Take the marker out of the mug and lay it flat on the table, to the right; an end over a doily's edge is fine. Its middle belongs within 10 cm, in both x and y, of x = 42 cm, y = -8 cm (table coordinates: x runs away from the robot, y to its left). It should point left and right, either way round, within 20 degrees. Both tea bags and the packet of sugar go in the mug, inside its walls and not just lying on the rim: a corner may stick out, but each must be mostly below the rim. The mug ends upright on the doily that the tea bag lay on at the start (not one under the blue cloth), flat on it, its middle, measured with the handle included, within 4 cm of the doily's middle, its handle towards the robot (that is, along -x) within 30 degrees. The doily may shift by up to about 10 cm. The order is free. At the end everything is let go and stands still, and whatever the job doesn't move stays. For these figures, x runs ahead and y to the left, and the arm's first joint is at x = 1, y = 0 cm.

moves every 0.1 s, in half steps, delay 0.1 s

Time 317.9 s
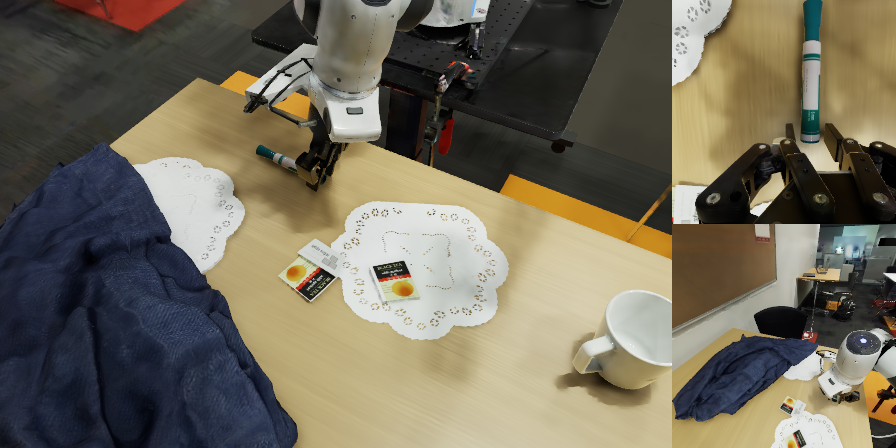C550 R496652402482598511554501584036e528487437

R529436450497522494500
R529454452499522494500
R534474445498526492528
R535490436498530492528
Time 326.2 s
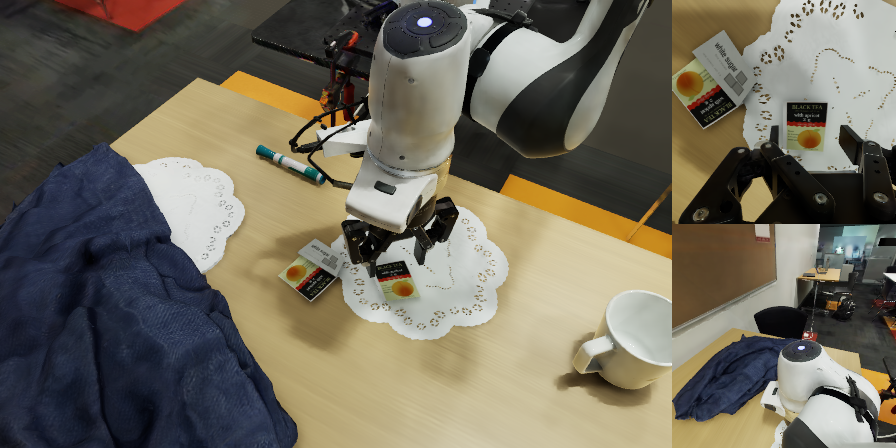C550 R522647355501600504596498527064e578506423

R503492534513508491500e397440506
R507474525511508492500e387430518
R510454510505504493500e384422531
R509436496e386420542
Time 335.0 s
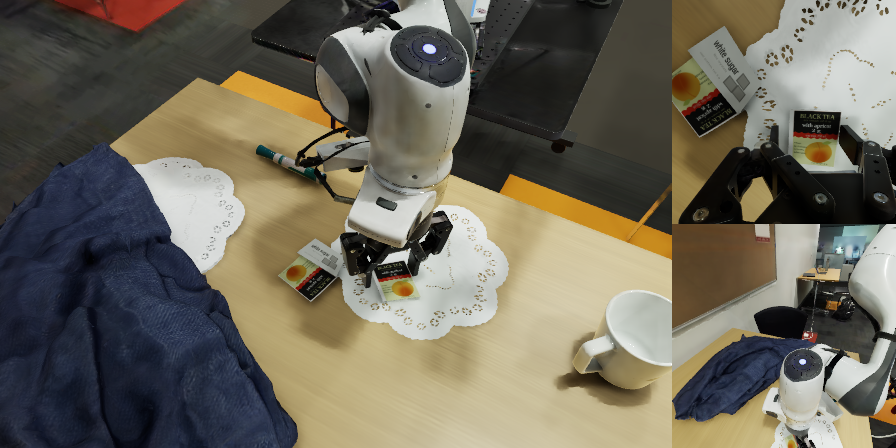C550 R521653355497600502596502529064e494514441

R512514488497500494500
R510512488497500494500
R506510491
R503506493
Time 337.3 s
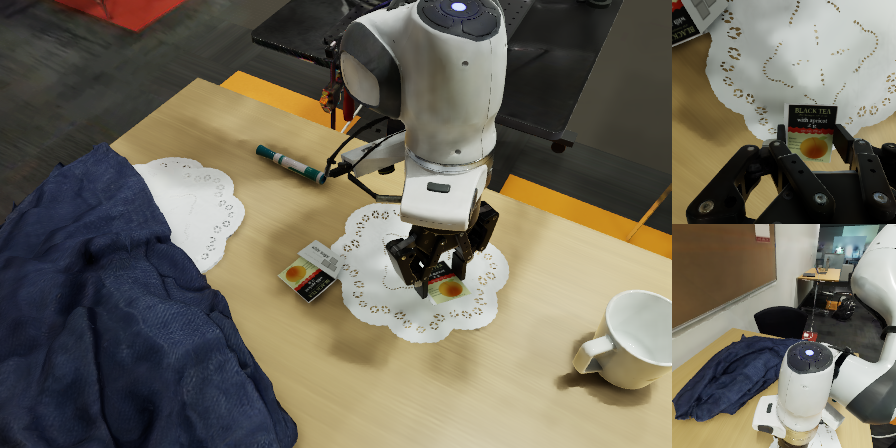C550 R538641344510599489588497547052e492514442

R619402465477454476490
R621406462477454476490
R616428466479458477490
R608446467482462479490
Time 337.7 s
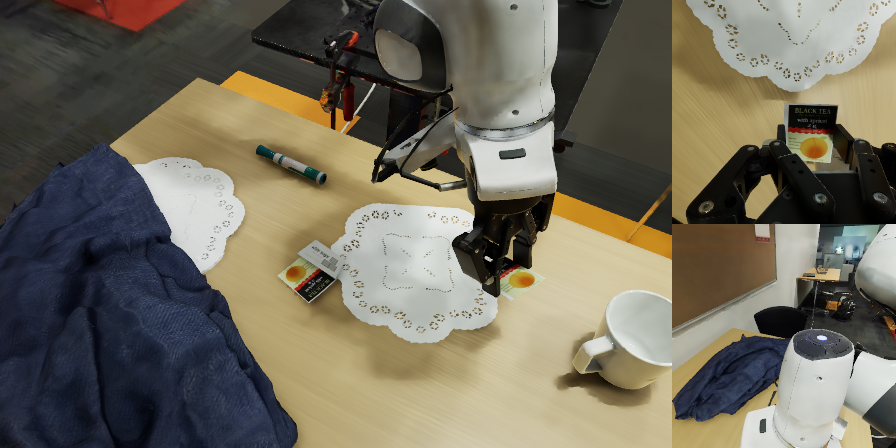C550 R554628337522596481575496566052e492514442

R601460466484466479490
R601474462484468481490
R603482456484468481490
R601488454484470483490
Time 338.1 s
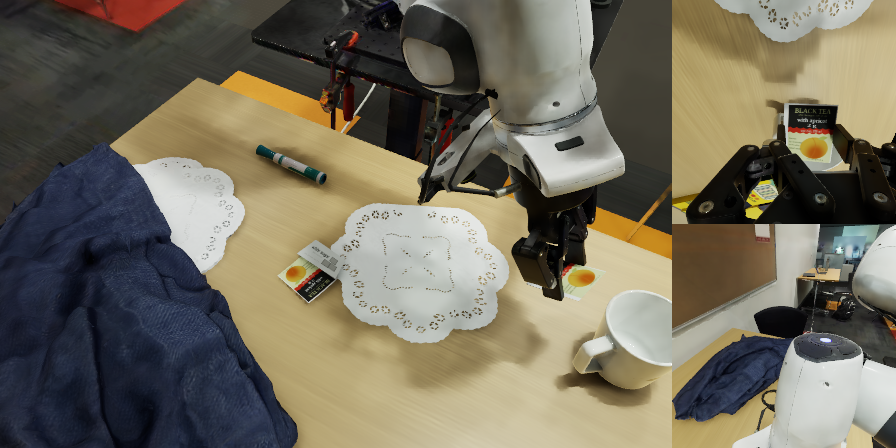C550 R568624333534591477563496578052e491520440

R580488462489476486490
R568488464489480488490
R559486468489482488490
R554482471490482490490
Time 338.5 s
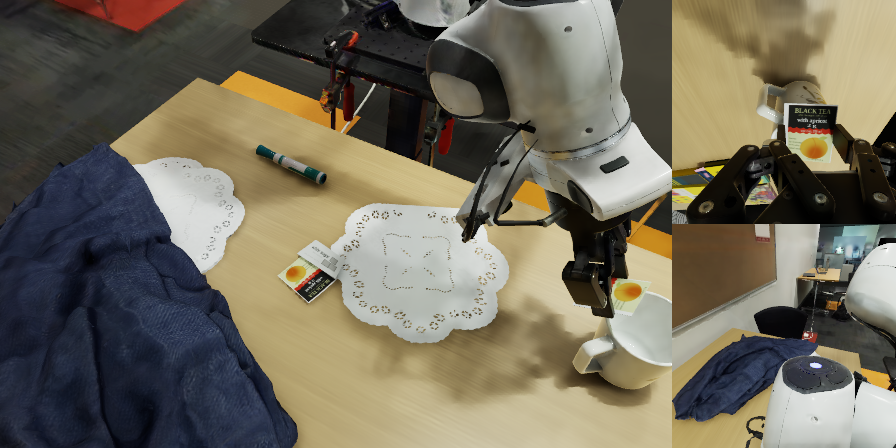C550 R579625328542588477554497584052e493527435

R548482474492484491490
R542480476492486491490
R539478478493488493490
R535478481495490493490
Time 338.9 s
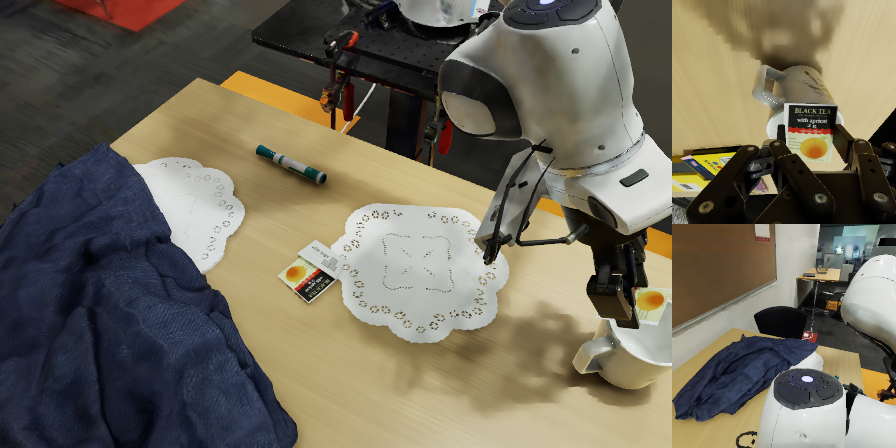C550 R584626326546586477548498588052e494532433

R533478481495490493490
R533476481495490495490
R531476482495492495490
R528476485495492495490
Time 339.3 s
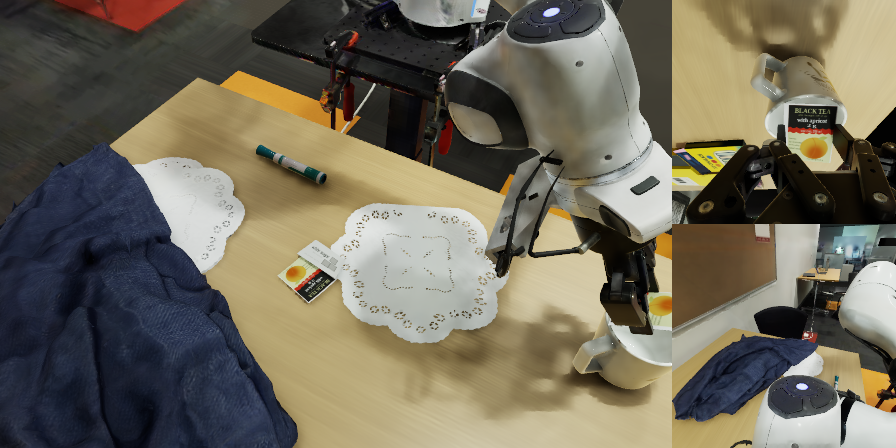C550 R587626324548584477545499589052e495535432

R522476488497494496490
R517474491497496496490
R515474491
R513474493
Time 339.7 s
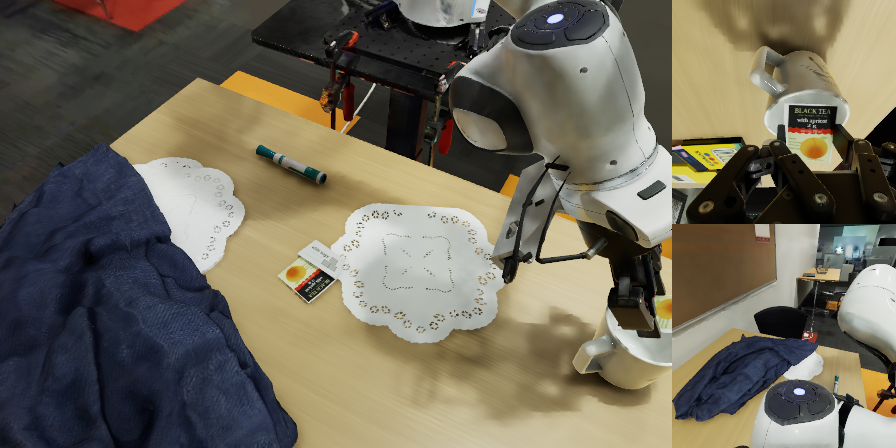C550 R588627324549584477544499590052e496536431

R513474493
R511478494
R505486495
R500492498
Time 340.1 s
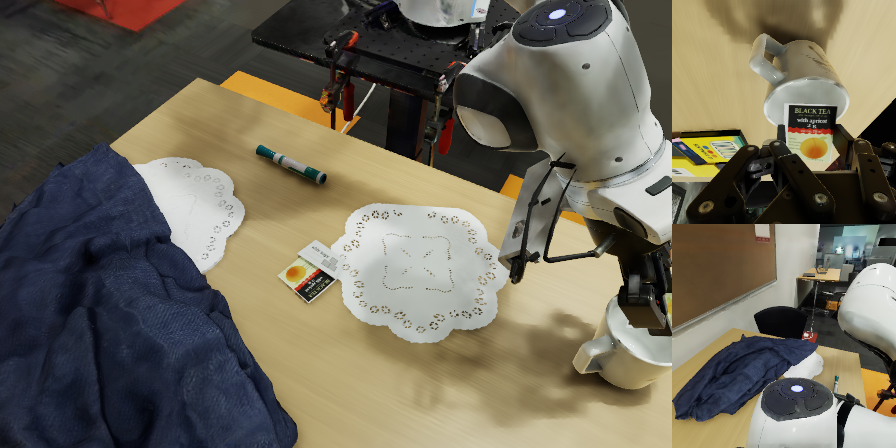C550 R590624323551583477543499590052e496536431

R496496501
R494498501
R494500503
R494502503
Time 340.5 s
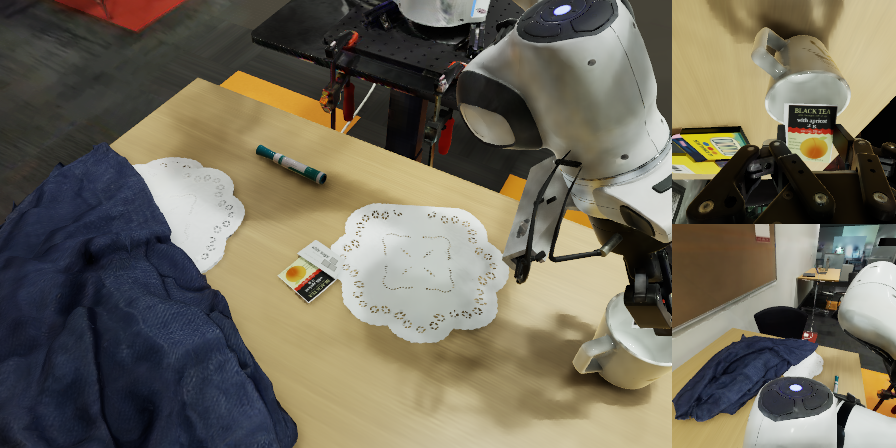C550 R591623322551583476543500590052e496535431

R497504505
R499506506
R501504506
R501502504
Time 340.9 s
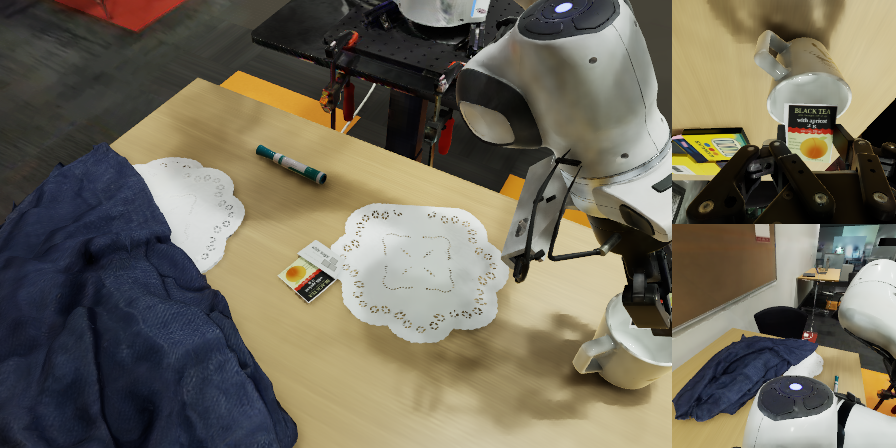C550 R590623322550583476543500590052e496534431

hold
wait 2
R498520502
R496536503
R496546503
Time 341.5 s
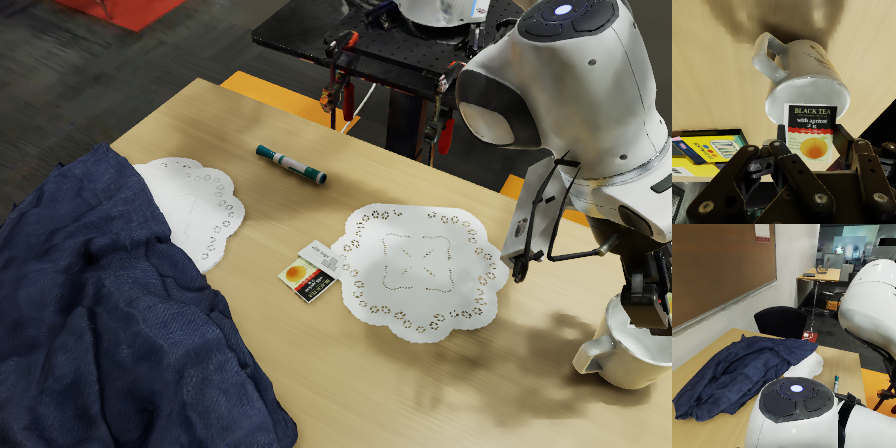C550 R590624323550583477543500590052e496534431

R500536500
R507530495
R512526489
R514528489
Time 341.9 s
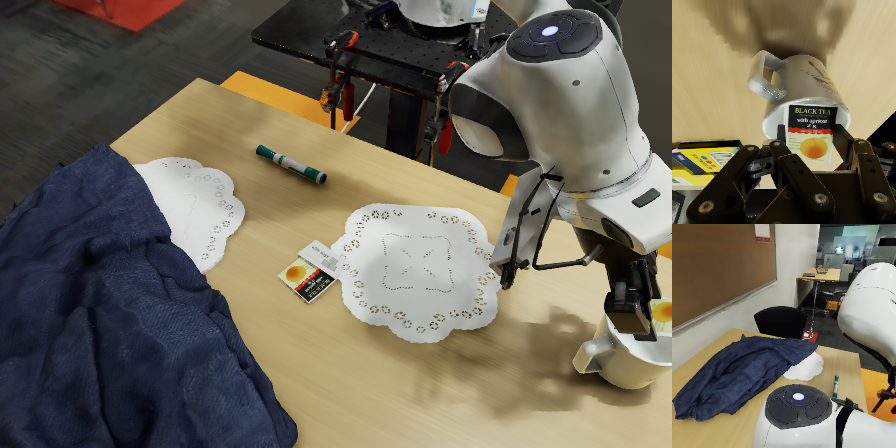C550 R589629324549584477543499590052e497535430

R514530487
R512532488
R512532488
R512532488e512530488
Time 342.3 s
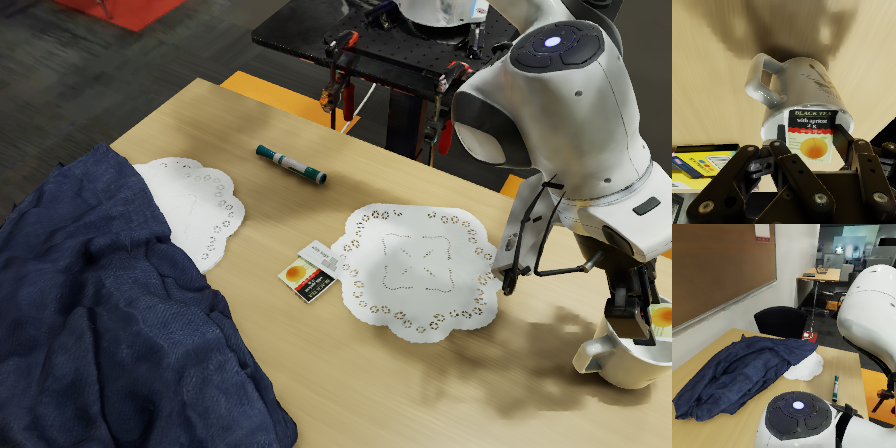C550 R589632324549584477543499590052e498536429

R512528488e510526488
R512522488
R512514489
R510510490497498496514
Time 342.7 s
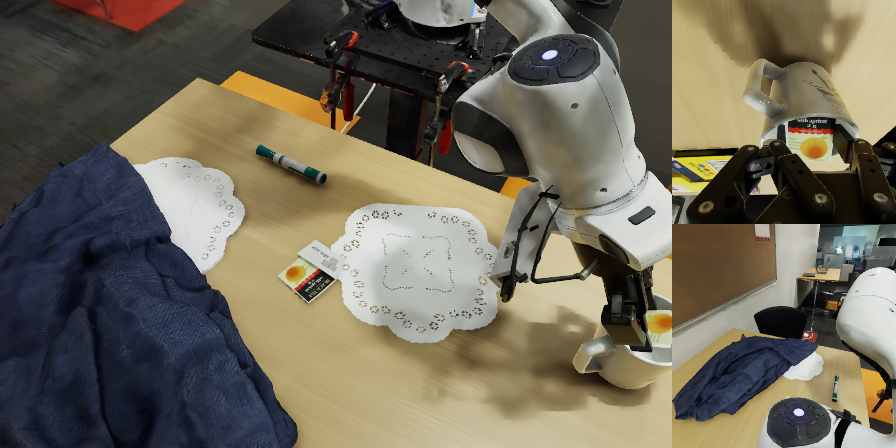C550 R590634324549584477544500590052e499536428

R510508490
R508508490
R509510494500498498495
R507510495500498498495
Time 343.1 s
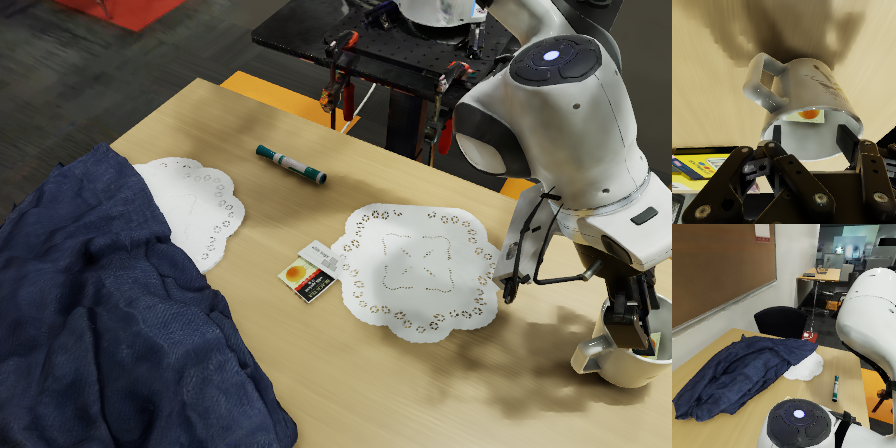C550 R590634323549584476543500590059e499537428

R503510495500498498495
R502508498
hold
R498496500
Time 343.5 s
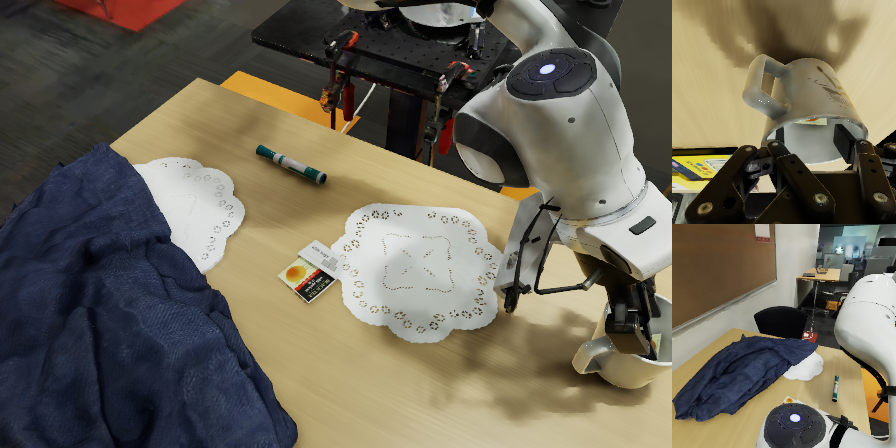C550 R591636322551583476543500590054e500539427

R500500500
R500500500500500500500
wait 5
R489470508500500500490
R479440516500500500490
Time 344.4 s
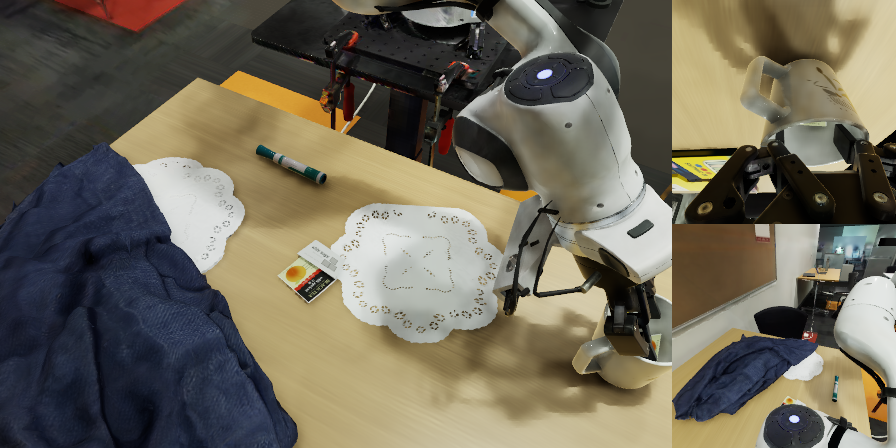C550 R591637322551583476543500590053e499540428

R465428507504500499493
R453428501508500498500
R448452482514500497500
R453476466515502495500
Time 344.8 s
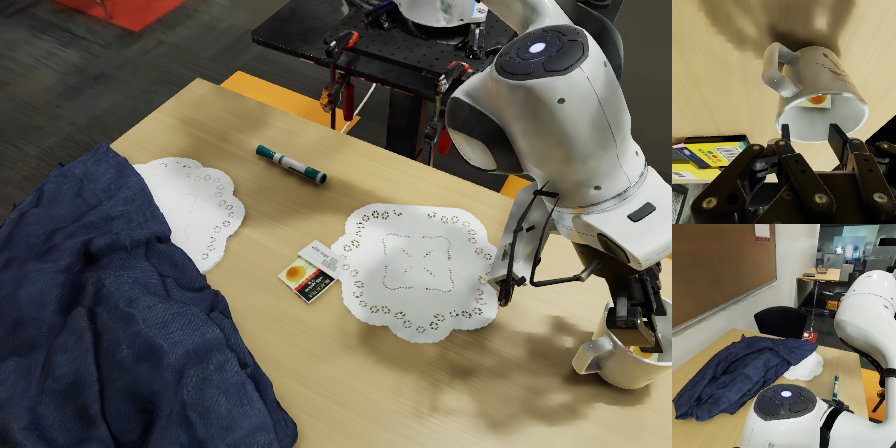C550 R587628320552582476544498590044e497539430

R469492467513500495500
R493516473509500496489
R515532481507498495489
R524542487505498495492
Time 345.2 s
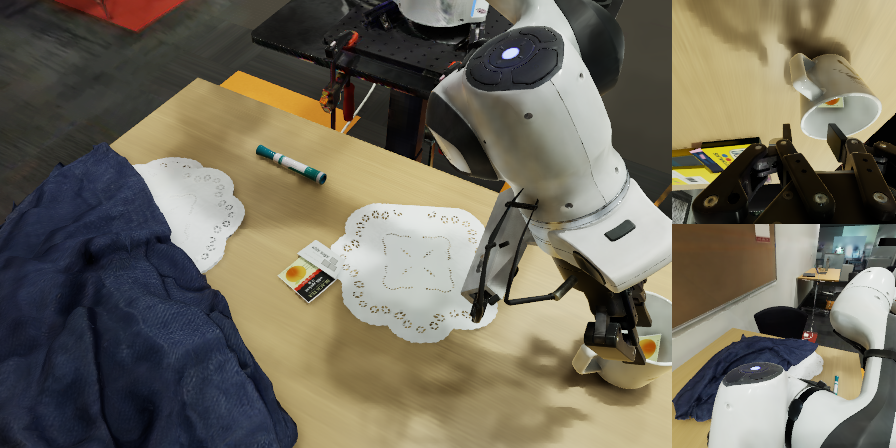C550 R581626315553582480544494589037e497539429

R521534492e526506479
R515532495e525498481
R509524492
R506518491
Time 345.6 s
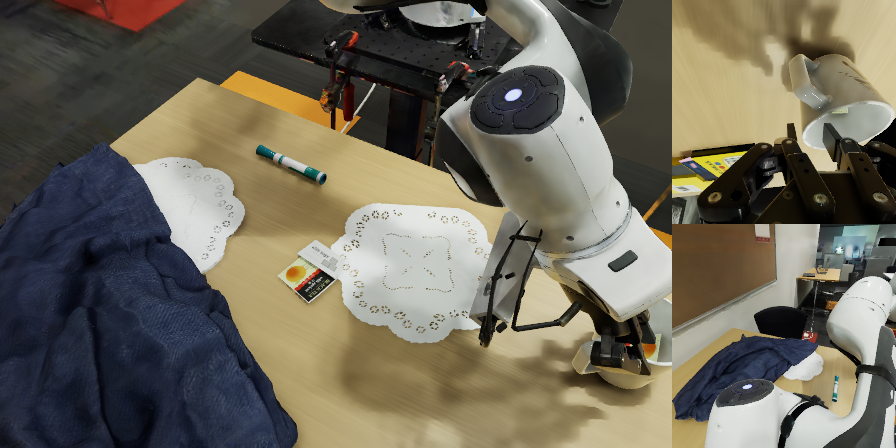C550 R584632314555582482543491590033e500543427

R504516491
R507516493
R507516493
R509518492e518488486
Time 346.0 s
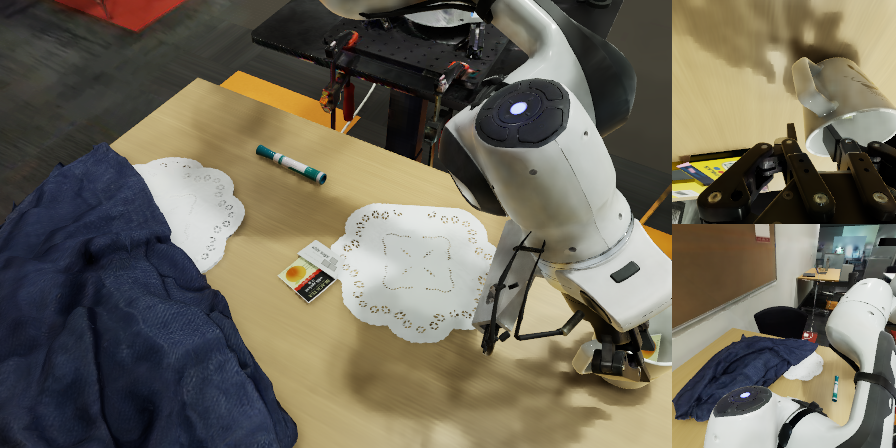C550 R585634314554582483543491590033e502543425

R507514493e516486489
R505508493
R499502496
R497496496
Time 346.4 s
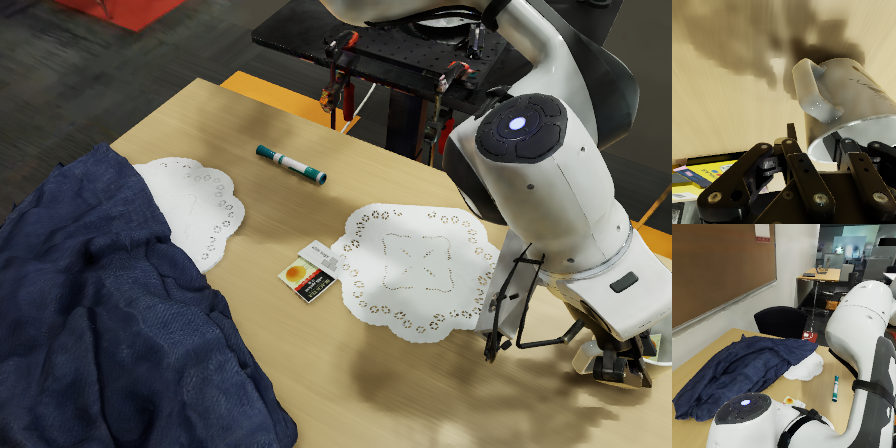C550 R586637313555581482543490590033e503544424

R495496497
R494498499
R496498501
R496498503
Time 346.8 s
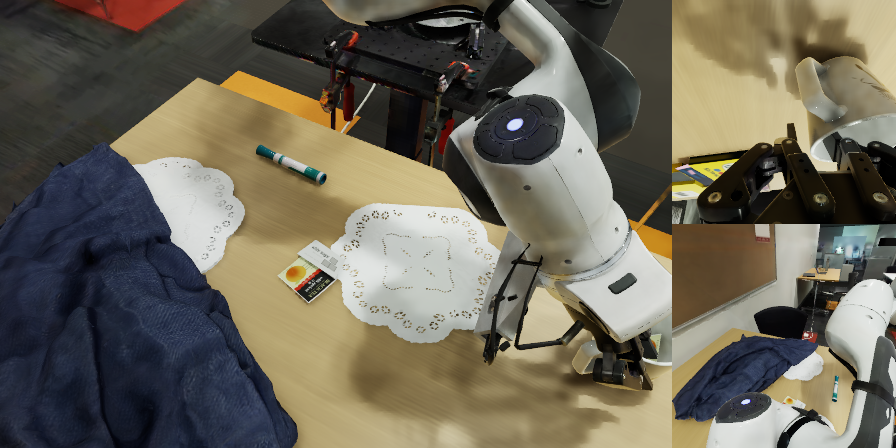C550 R586637312555581482544491590033e504543424

R499498504
R501500504
R501500506
R503502506
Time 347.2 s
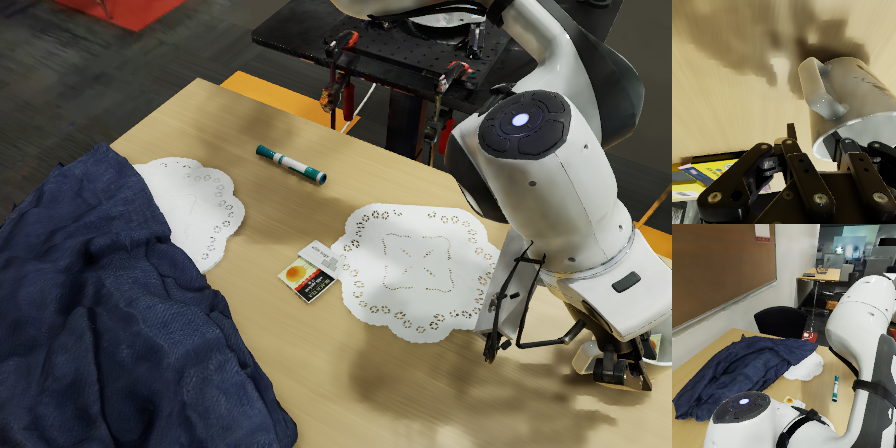C550 R586636312554582481544492590033e504541424

R503502506
hold
hold
hold
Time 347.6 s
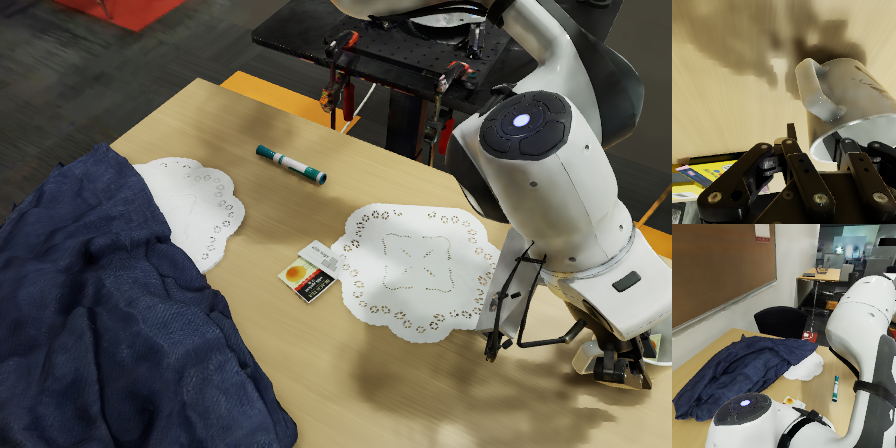C550 R586637313554582482543491590033e504541424

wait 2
R498498500503502506500
R496496501506504509500
R496496501506502509467
R496498501506502509467
R496502503506502509470
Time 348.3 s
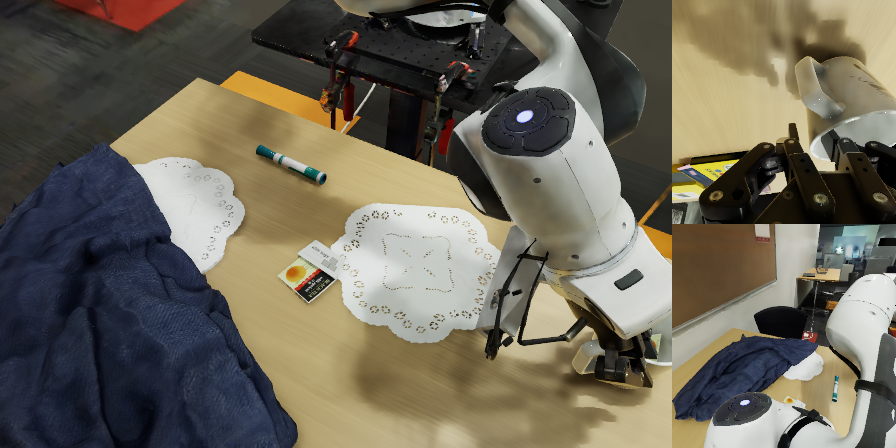C550 R586636312553582482544491589025e505540424

R496504503505500507480
R498506502505500507490
R496506503505500505492
R496506501503500506492
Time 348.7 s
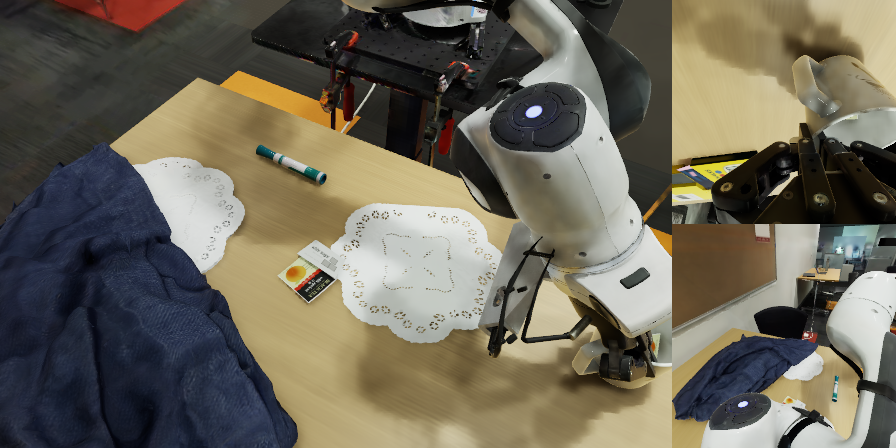C550 R586636313552584482545491589008e505539423

R496506499503500504492
R496504499
R496506499
R496506499
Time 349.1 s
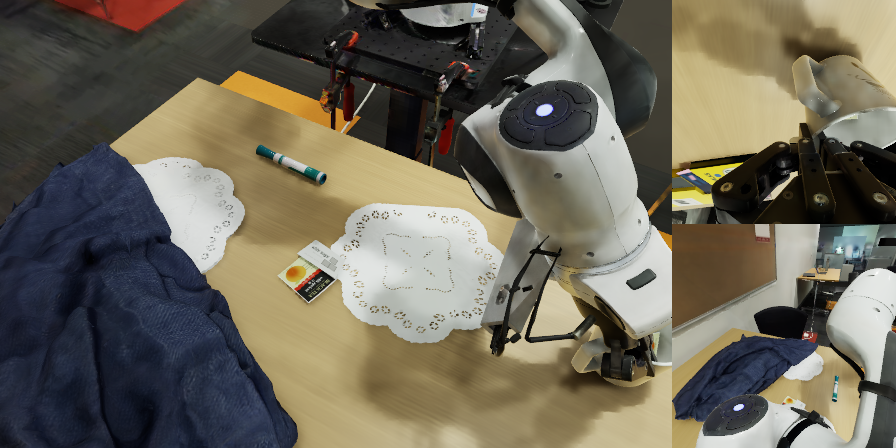C550 R586636313551585484545490589008e506538423

R496504499
R496494499
R494482499
R467474510501512504492
R443464519503524507492
R437460524502526508492
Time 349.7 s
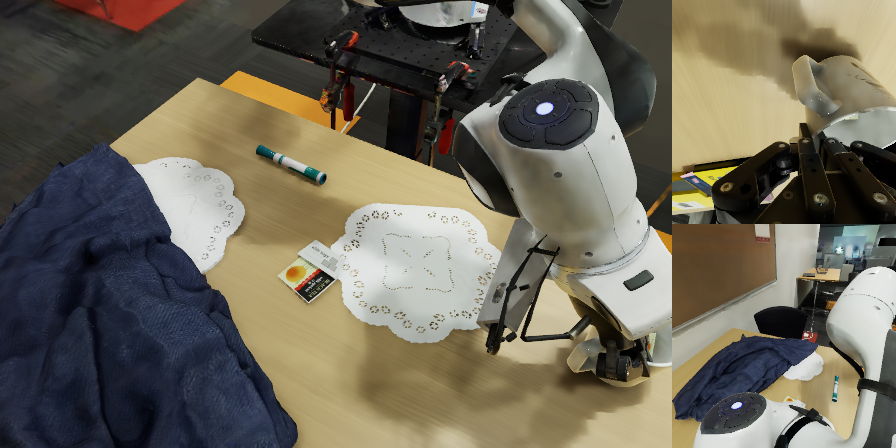C550 R583636313549586484547490587008e505537423

R429452534501532506492
R430448540501534506492
R439450540501532504492
R438454547501536506492
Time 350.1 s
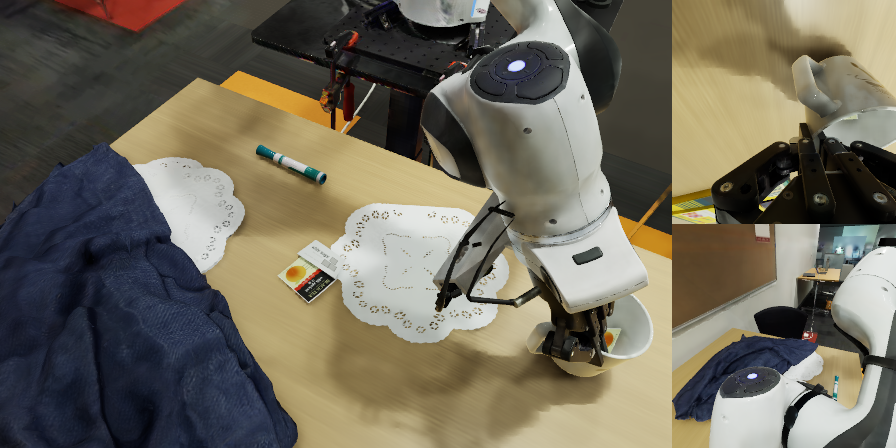C550 R571633316541589480561490578008e502529427

R438456549501540506492
R453460544501534504492
R452462546500534502492
R446462547500538502492
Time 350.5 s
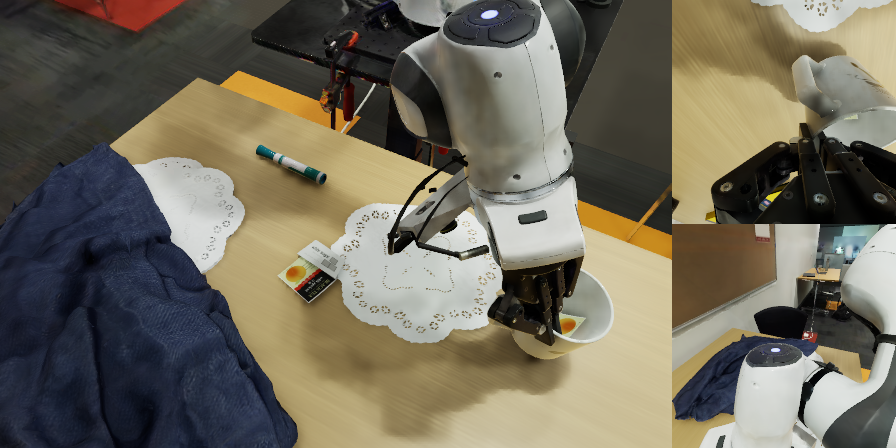C550 R559630320532592477575491565008e500518432

R459466542500532502492
R456466547500536502492
R453466552502542500492
R448466557502548500492
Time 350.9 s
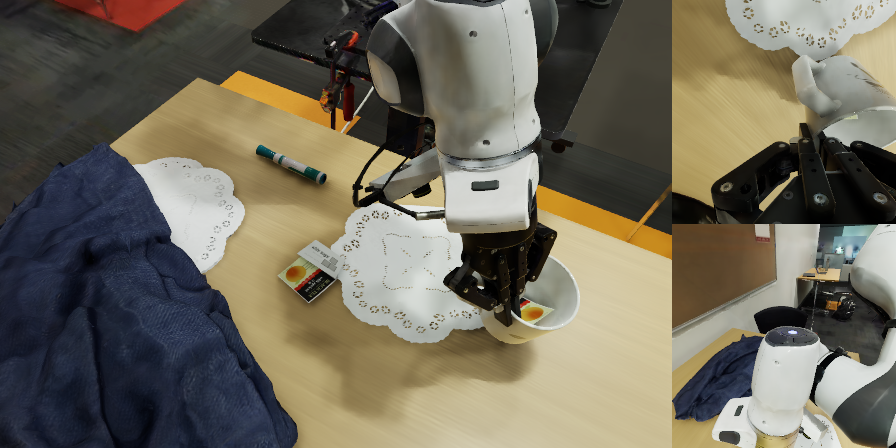C550 R548628325524594475587491549008e500510436

R443466562502550500492
R447470565502550500492
R454472568500552498492
R462476568500552498492
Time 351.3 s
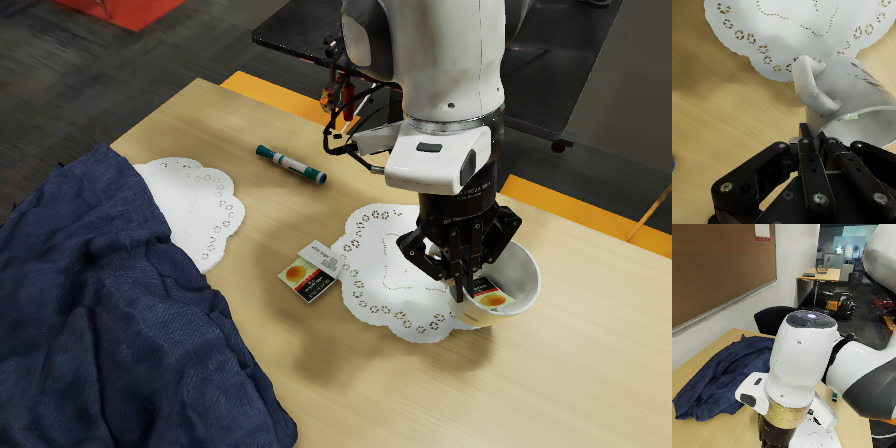C550 R536626331514595473597492524008e502500441

R467478572497552496492
R477482570497552496492
R485484568495552497492
R492488567493550497492
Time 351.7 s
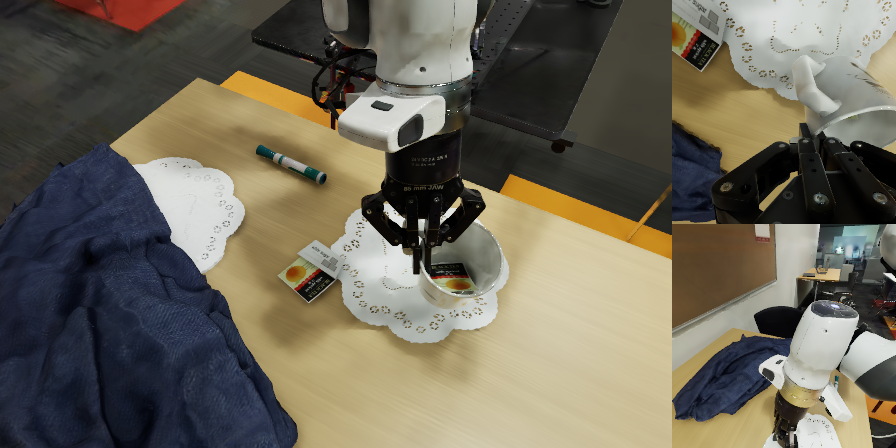C550 R526625339505595471600493496008e508491445

R499490567493550497492
R505492566491550498492
R511494567489550498492
R519498568489550498492
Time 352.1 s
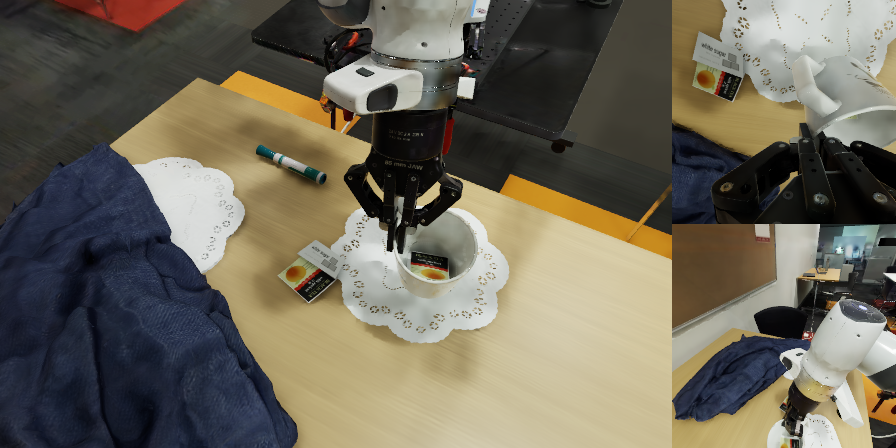C550 R519624346494595468595495469008e517485445

R525502568489550496492
R533506565489546496492
R535510556493536493492
R534516559493536493492e524488508
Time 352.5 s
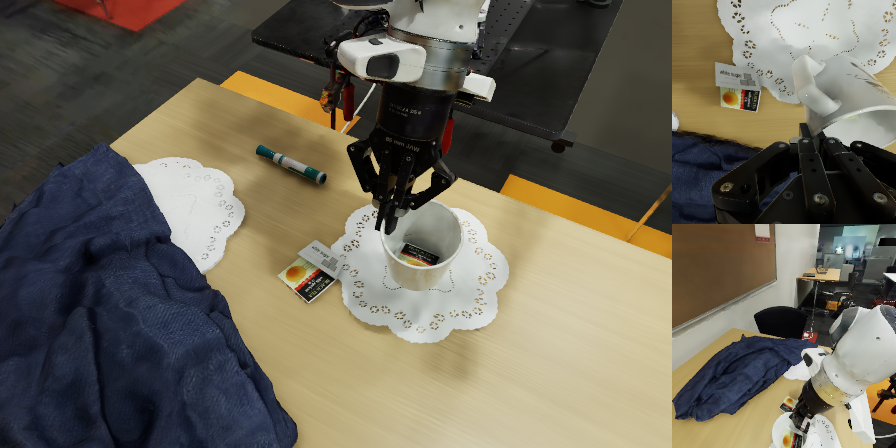C550 R517623352482592464584496446008e530480443

R535524565493540495492e514488511
R532530571494546499492
R539532574494548501492
R547530572494548503492
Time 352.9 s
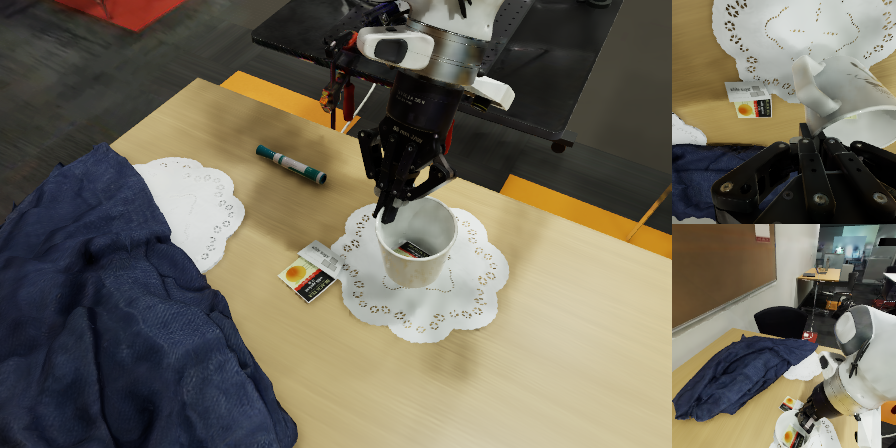C550 R517624357472589464570493428008e534478444

R551530574495546505492
R553530573495546505492
R548538570497538505492
R543544567500530502492
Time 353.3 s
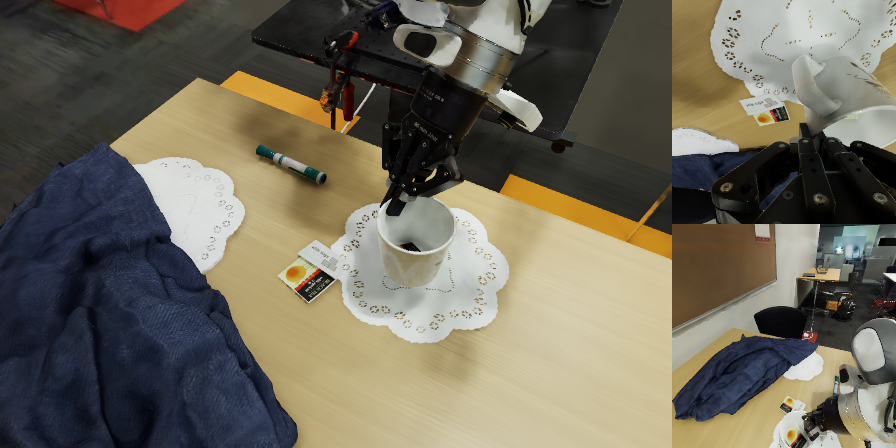C550 R520625362458585467550491414008e538477444

R538542560504520497492
R533546553507512495492
R529550547509506494492
R529554543511502494492
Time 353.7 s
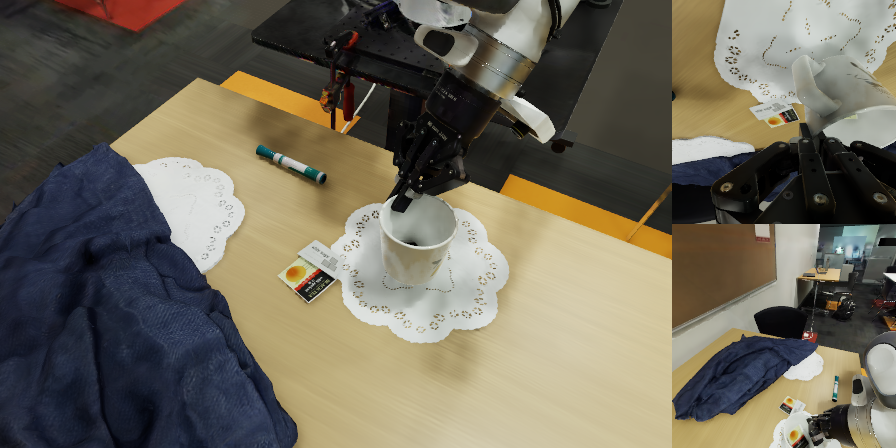C550 R521627364452582469540489409008e540477444

R531556543511500492492
R532558539511498492492e479522476
R533558534509498492492
R533556532509496492492
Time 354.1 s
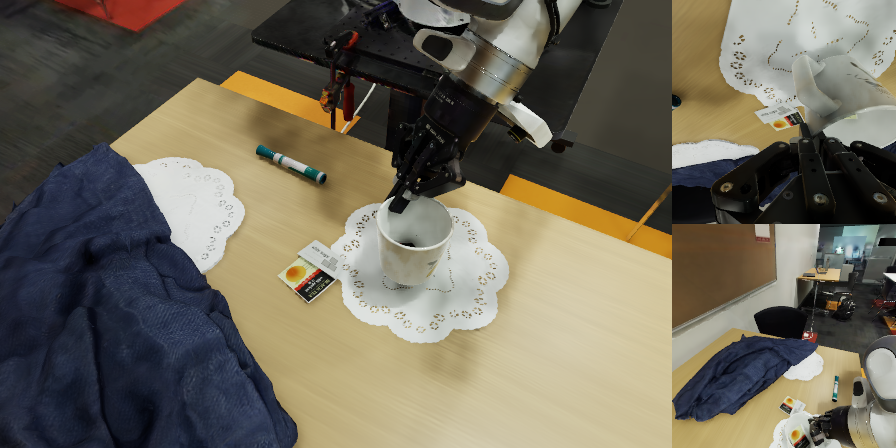C550 R521629366451582470538489408008e540478442

R530550531509496492492
R528546529509496492492
R528540529509496492492
R528538529509494492492
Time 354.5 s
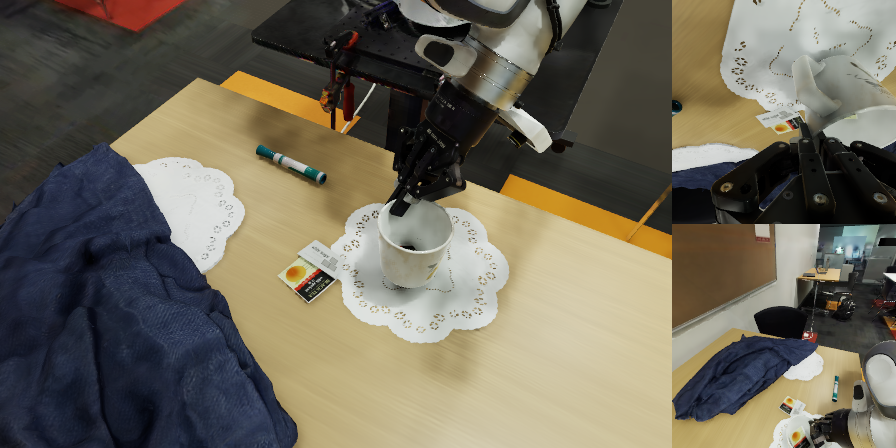C550 R521631366451582471538489408008e539479441

R528538529509494492492
R528538529509494492492
R524536528509496492492
R517526523507498495492
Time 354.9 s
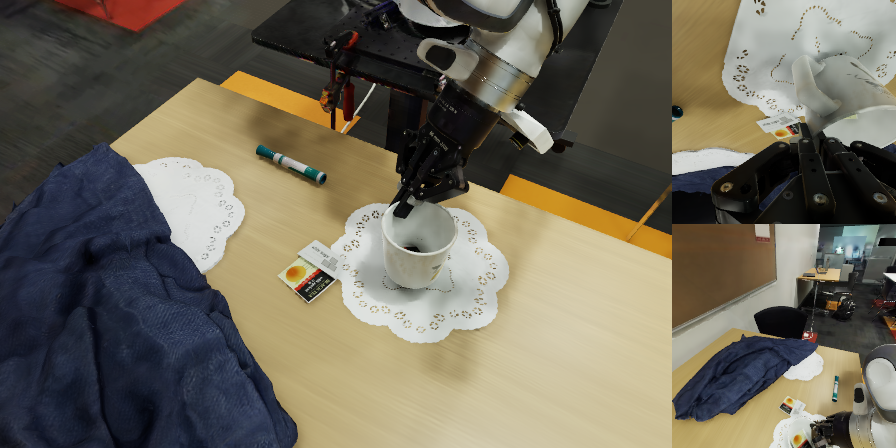C550 R523633367452583471539490408008e539480440

R511512514
R505502507
R505502507
R505502507
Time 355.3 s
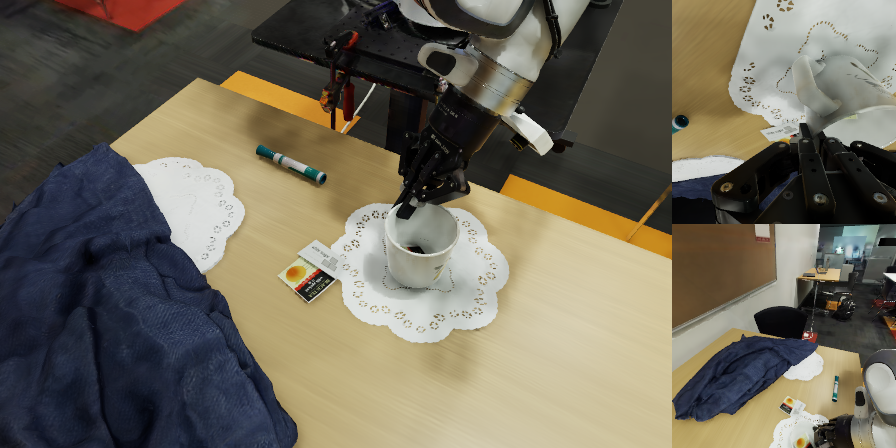C550 R524635369454584472539491408008e538481439

R505502507
R505502507
R505502507
R505502507
R505502507
R503502506
R501502504
hold
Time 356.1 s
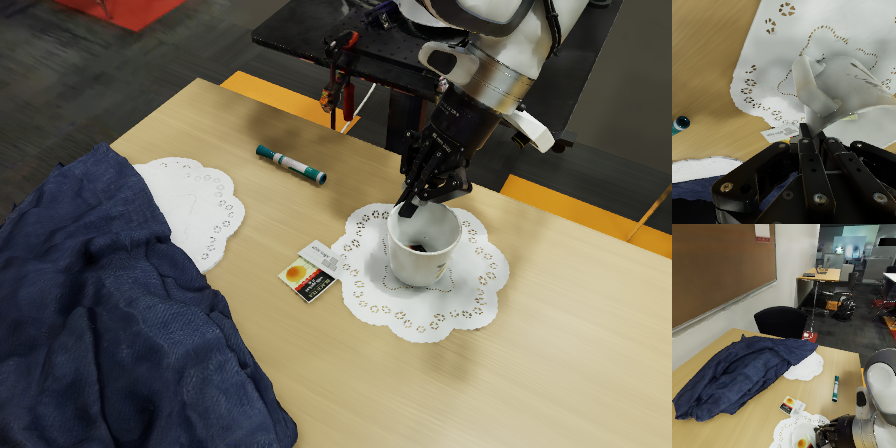C550 R525635369454585472540492409008e538481440

hold
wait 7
R498502502500500500522
R498502502500500500522
R498502500500500500521
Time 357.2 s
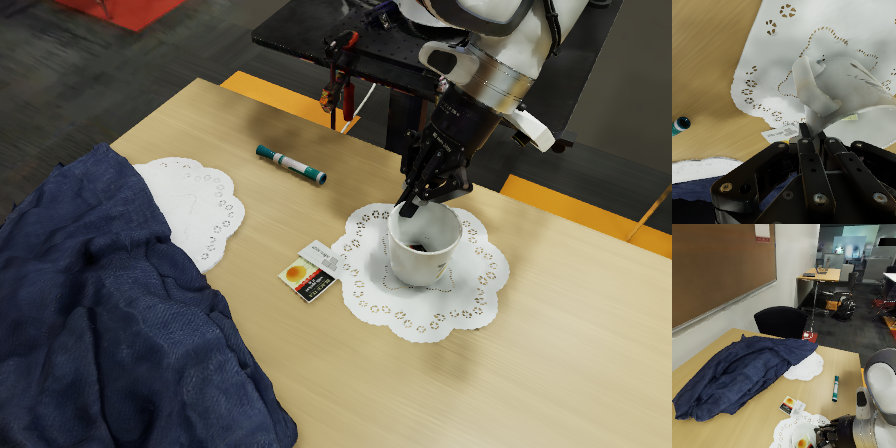C550 R525636370455585473540492409013e538481440

R495498493498500500512
R495494487
R495494487
R497494486
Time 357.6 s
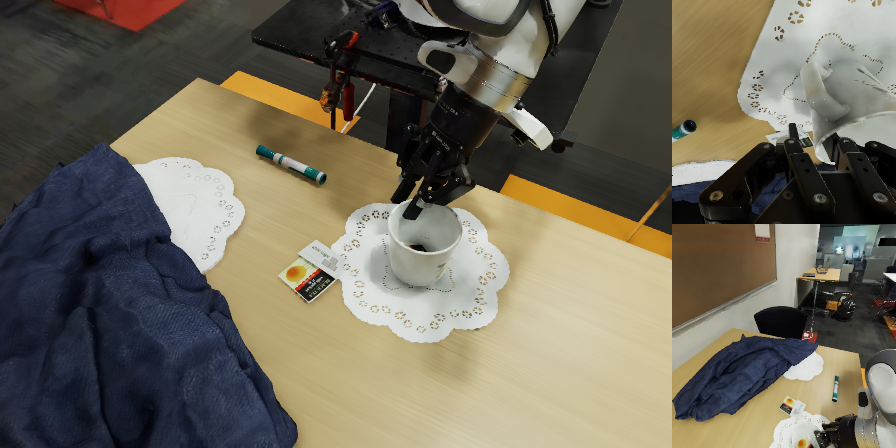C550 R525636371455585474539492408030e538481440

R497494486
R498496490
R499498494
hold
